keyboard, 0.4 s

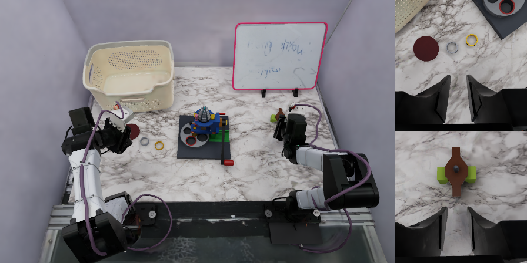R 369 884 514, 16 52 84, 98 -1 -19, 34. L -249 765 399, 44 67 60, 80 0 -59, 29. Camera 940, 1 87 49, 100 -1 0

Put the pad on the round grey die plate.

R> d1 f5 w12 x1
